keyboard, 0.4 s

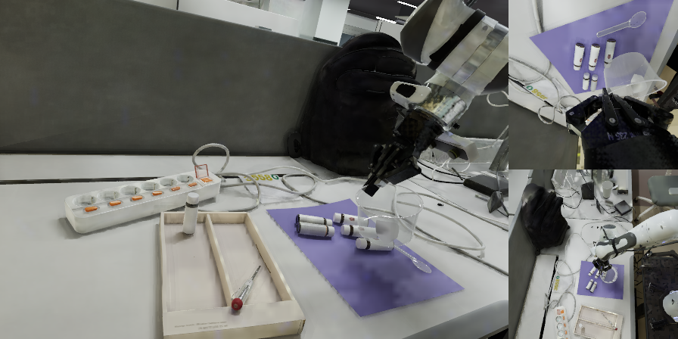R 274 221 578, -41 90 -12, 18 -4 -98, 6. Camera 350, 6 36 93, 98 -18 0

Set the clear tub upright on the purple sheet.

> a9 f21 s32 k2 q1 j10 x6
